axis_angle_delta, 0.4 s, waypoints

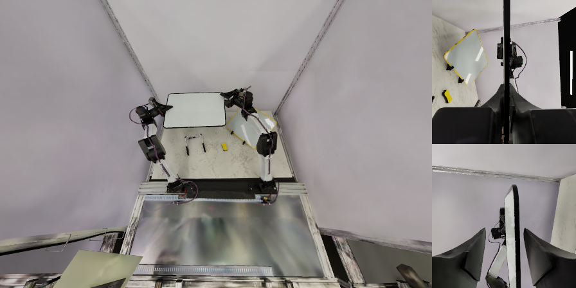R 563 -11 363, 65 76 5, 10 -2 -100, 53. L 492 358 343, 63 -78 8, -12 0 99, 4. Camera -165 16 949, 50 2 -86, 1 -100 -2

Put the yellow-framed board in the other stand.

right position: -4.4 -6.3 -0.4; rotation: -0.86 -0.47 -0.18 3.3; gripper: 6.3
left position: -0.2 -0.1 0.5; rotation: -0.72 0.49 0.49 0.5; gripper: 0.0
